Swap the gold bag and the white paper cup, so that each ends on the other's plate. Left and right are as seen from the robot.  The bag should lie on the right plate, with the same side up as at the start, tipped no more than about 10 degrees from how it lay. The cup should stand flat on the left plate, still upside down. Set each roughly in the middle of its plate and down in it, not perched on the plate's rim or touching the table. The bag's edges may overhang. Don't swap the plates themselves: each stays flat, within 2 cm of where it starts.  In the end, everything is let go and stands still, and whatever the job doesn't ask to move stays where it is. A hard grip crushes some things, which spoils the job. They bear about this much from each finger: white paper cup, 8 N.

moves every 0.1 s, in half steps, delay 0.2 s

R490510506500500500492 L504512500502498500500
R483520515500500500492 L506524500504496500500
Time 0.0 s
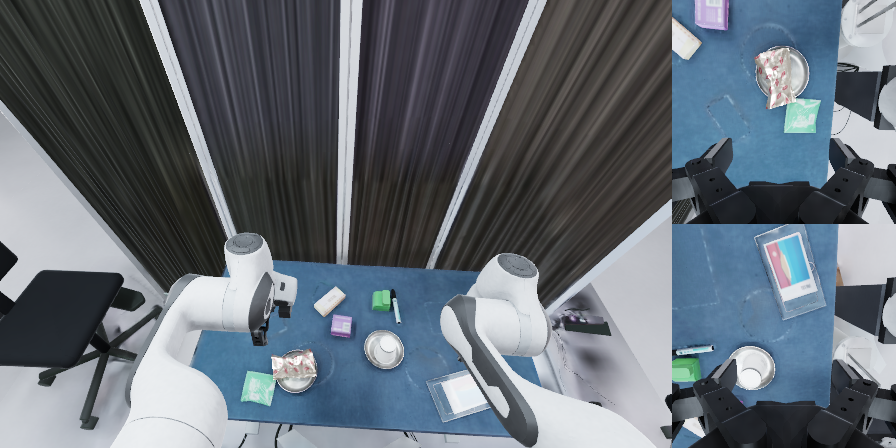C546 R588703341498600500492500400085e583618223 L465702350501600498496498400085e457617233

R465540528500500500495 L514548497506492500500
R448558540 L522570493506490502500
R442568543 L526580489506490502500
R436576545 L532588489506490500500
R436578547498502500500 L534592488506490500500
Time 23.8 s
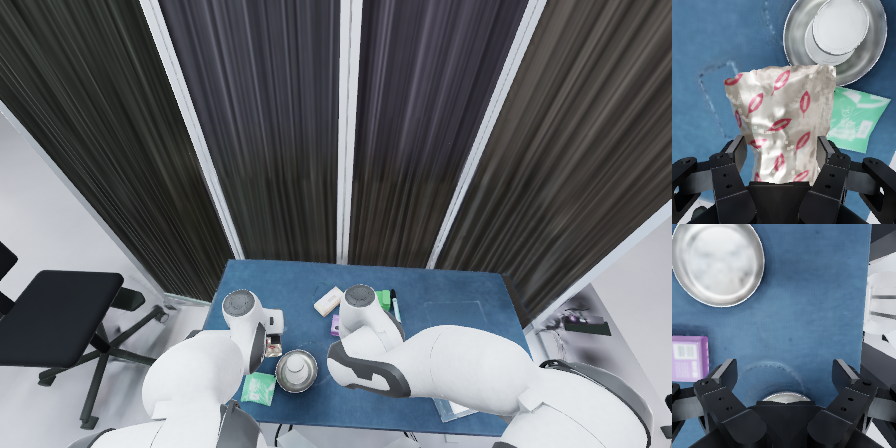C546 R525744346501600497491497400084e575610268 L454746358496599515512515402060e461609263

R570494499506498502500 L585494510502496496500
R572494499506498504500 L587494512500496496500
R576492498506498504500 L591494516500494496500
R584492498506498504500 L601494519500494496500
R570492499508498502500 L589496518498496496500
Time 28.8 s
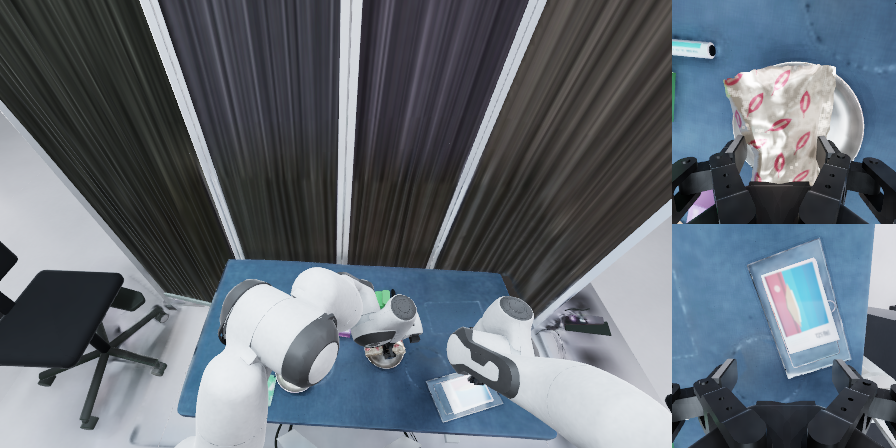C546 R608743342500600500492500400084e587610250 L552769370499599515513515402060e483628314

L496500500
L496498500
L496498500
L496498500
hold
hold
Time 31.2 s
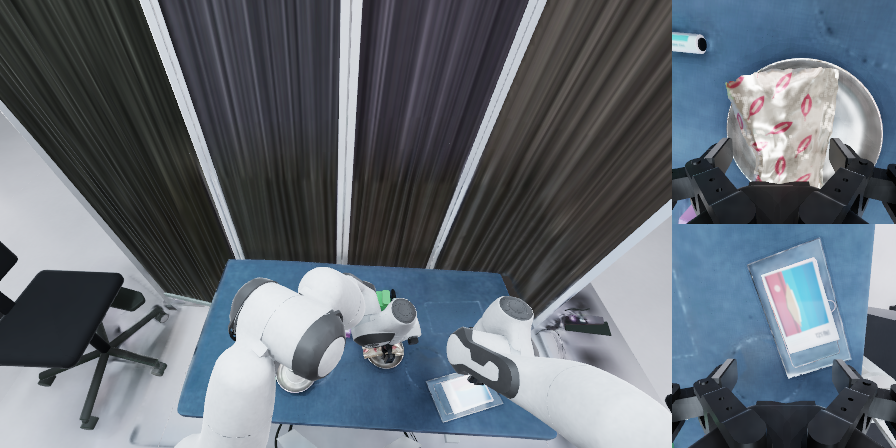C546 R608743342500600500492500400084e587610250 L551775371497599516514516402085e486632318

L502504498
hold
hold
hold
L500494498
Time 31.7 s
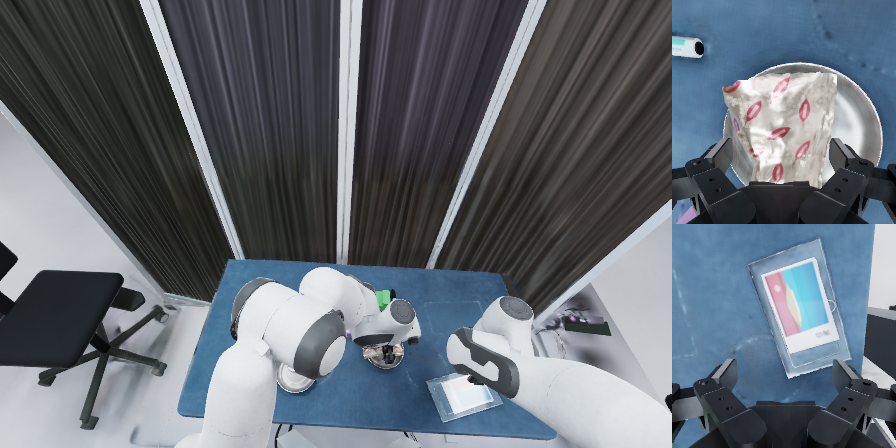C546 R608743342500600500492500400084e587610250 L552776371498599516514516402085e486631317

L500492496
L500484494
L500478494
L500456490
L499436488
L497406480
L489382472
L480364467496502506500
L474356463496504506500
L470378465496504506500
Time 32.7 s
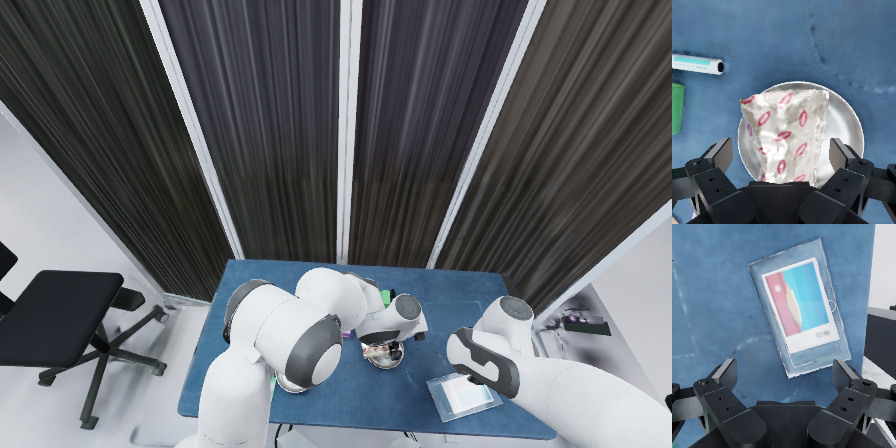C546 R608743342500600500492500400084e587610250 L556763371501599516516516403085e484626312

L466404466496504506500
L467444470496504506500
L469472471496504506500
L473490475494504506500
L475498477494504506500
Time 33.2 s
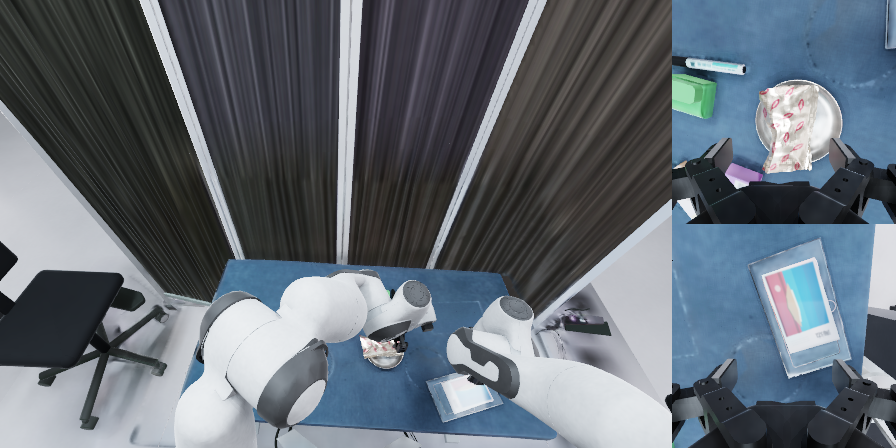C546 R608743342500600500492500400084e587610250 L555746369500598518516518403085e479618300

L477498479494504504500
L479496481494504504500
L483494485494502504500
L488492491
L494492494
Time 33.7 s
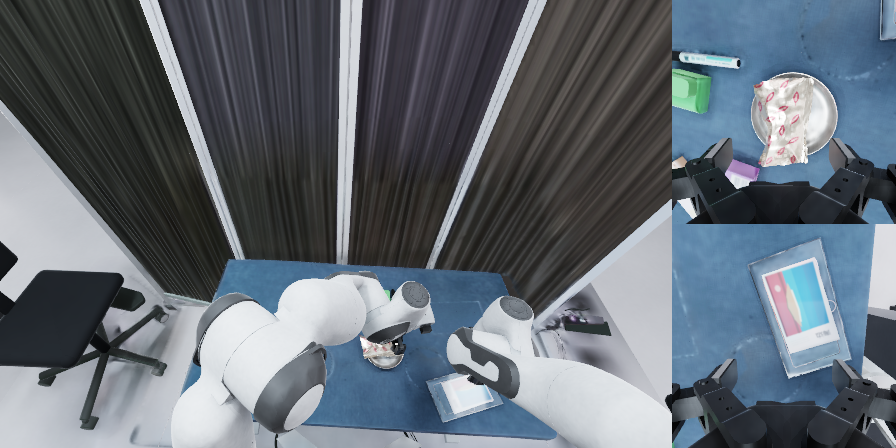C546 R608743342500600500492500400084e587610250 L553747366498599515515516402085e479618299

L498496498
hold
hold
L502504502
L502502502
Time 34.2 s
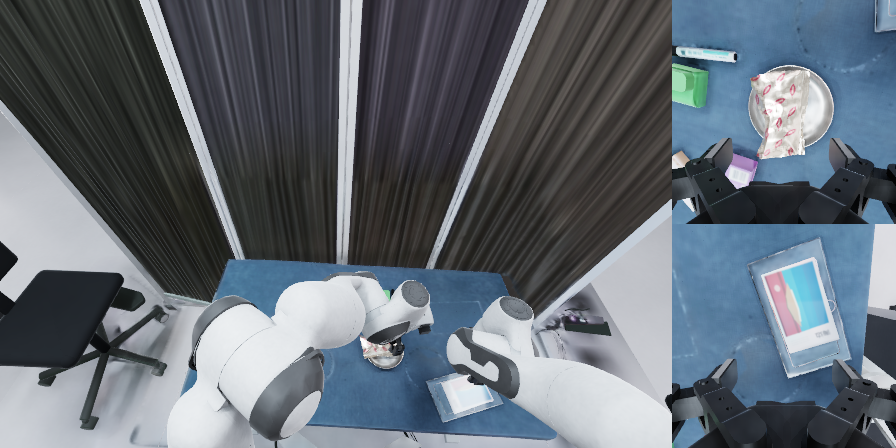C546 R608743342500600500492500400084e587610250 L552746366497599515514515402085e478617297

L502502502
L502502502
L502502502
L502502502
L502502502
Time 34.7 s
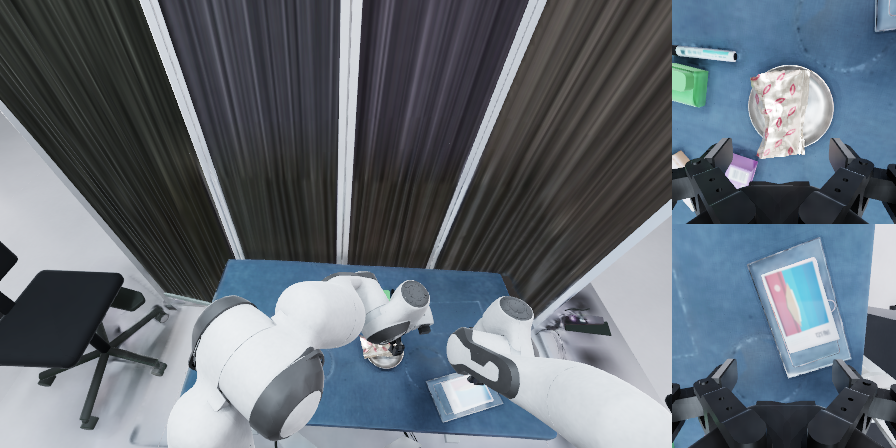C546 R608743342500600500492500400084e587610250 L552746366497599515514515402085e478617297

L502502502
L502502502
L504502502
L504502502
L504502502
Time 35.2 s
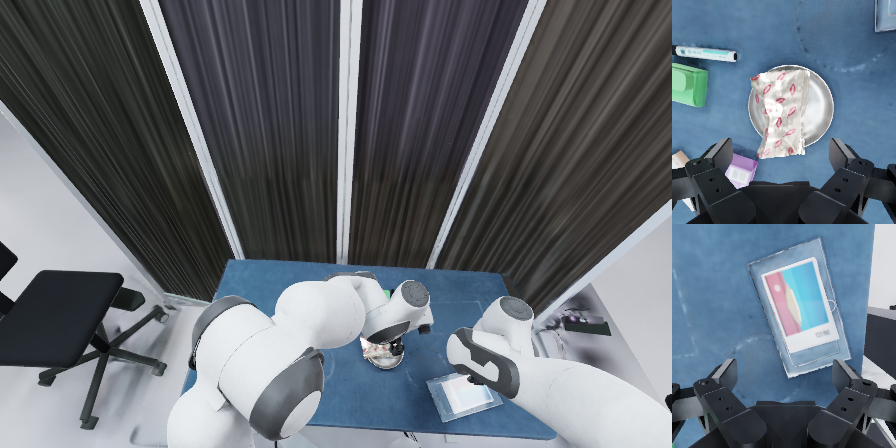C546 R608743342500600500492500400084e587610250 L552746366497599515514515402085e478617297

L504502502
L504502502
L504502502
L504500502
L504500504
done
